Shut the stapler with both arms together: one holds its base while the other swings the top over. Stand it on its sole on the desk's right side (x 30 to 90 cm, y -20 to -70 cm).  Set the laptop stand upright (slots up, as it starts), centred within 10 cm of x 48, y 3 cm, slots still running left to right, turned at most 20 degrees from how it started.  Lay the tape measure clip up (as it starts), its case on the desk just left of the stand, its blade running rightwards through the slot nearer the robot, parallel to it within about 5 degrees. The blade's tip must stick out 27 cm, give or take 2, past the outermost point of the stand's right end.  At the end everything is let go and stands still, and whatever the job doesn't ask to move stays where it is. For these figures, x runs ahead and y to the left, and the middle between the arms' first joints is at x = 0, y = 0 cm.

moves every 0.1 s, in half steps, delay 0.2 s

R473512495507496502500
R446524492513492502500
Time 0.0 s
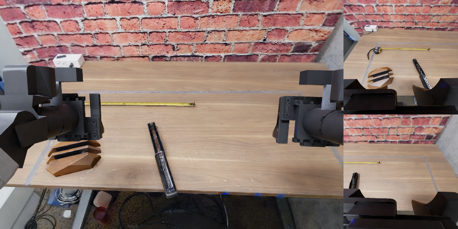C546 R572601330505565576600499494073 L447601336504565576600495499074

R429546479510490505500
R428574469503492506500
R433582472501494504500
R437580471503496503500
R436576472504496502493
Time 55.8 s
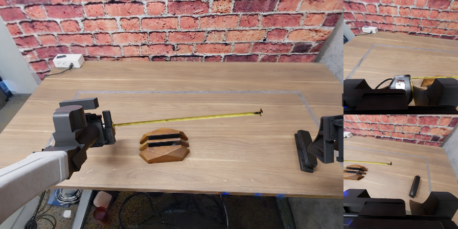C546 R591608324490563577599499514059 L446633357503548588599488503059

L521494470509486497490
L512502475504488499490
L502492487504488499490
L499486496507490499490
L499484499509492497490
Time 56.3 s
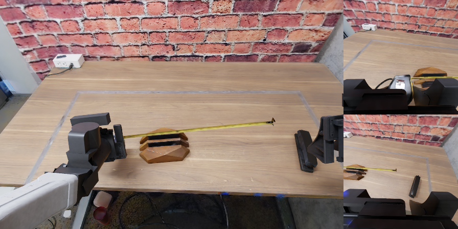C546 R591608324490563577599499514059 L453638349501549587599488506059

L502490496507494499490
L503494494504494499490
L503494497506494497490
L501494499506494497490
L501498499503494497490
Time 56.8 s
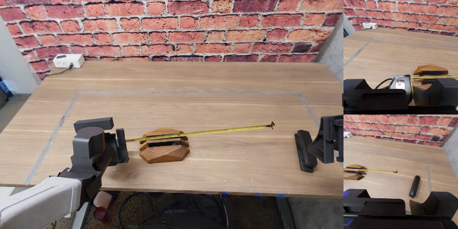C546 R591608324490563577599499514059 L454640348500548587599489506059

L501500499
L500496500503494497490
hold
L497494503
L497494503
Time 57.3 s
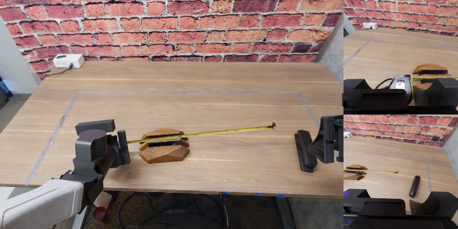C546 R591608324490563577599499514059 L455641347499548588599489507059

L497494503
L499494501
L499496501
L499496501
hold
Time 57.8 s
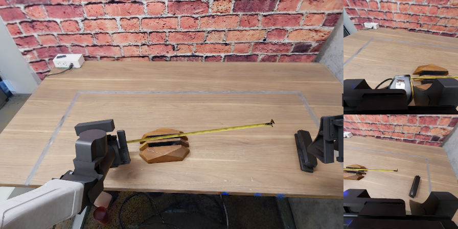C546 R591608324490563577599499514059 L454640347498548588599488509059

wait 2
L500512500496500504490
L499528499490500507490
L499540499488500508490
L500542500486500508490
L500538503488502508490
L500530506490502507490
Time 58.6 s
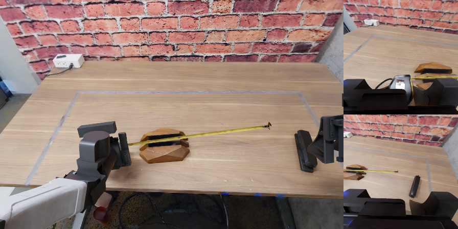C546 R591608324490563577599499514059 L454646346496553585599491511059

L500522508493502507490
L500508511497502506490
L501504513497502506490
L501502516497502506490
L502504517497504506490
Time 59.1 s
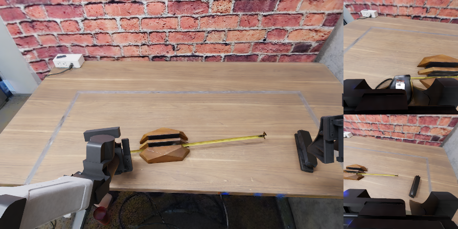C546 R591608324490563577599499514059 L454652345494558581599493512059

L502504517497504506490
L502504517498504507490
L502500517500504506490
L502500514
L502500511
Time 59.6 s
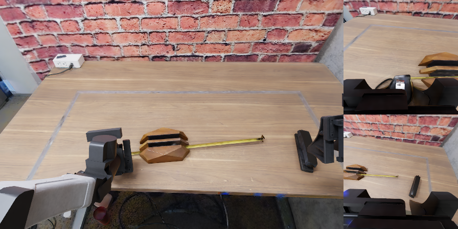C546 R591608324490563577599499514059 L454654345493560580599495512059

L502500511
L502500511
L503500509
L503500506
hold
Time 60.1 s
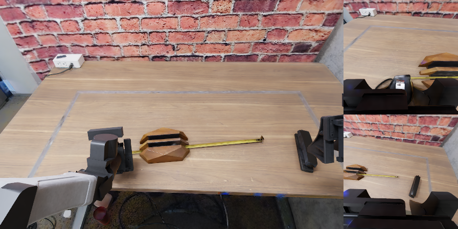C546 R591608324490563577599499514059 L454654347493560580599496511059

hold
hold
hold
L501500499500500500516
L501500499500500500516
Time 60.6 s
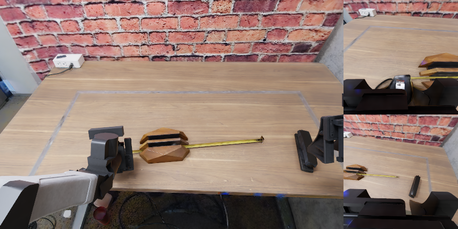C546 R591608324490563577599499514059 L454654347493560580599497511059

L501500499500500500515
hold
hold
hold
hold
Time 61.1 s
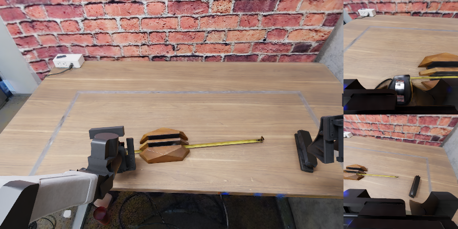C546 R591608324490563577599499514059 L454654347494560580599497510074

hold
L499480496506500497500
L500458494511500498500
L500440492517500495500
L499432487520500495500
L498426474511500498500
L498420466
L501402469
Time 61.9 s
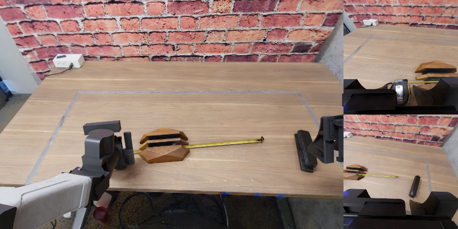C546 R591608324490563577599499514059 L454643347495553585599495509074

L503376486511498498500
L501400501516498496500
L498438507513496496500
L496482501506496497500
L494496497
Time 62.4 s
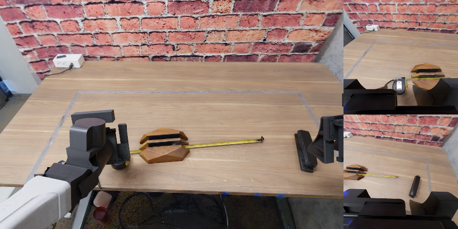C546 R591608324490563577599499514059 L455627342496552586600494508074

L496494498
L496494498
L496494498
L496494498
L496496498
